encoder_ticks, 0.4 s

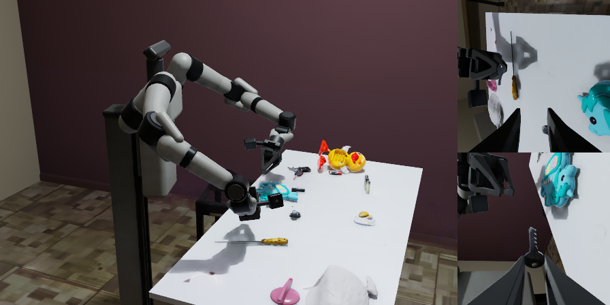R joints -47 70 -60 -81 79 48 -82, 405 -234 97, -1 98 -19, 19 -18 -96, 18. L joints -53 31 -58 -84 -36 -62 -22, 432 -65 129, -24 -80 -55, 2 56 -83, 24. Torso joints 694. Base. Camera 592 -1750 807, -16 93 -34, 99 17 0
1518,2839,1361,1125,2941,2592,1118,18,1444,2405,1388,1092,1641,1339,1793,24,694,0,0,2048

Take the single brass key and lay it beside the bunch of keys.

1569,2845,1326,1061,3149,2582,1183,11,1478,2385,1420,1127,1622,1295,1830,26,694,0,0,2048
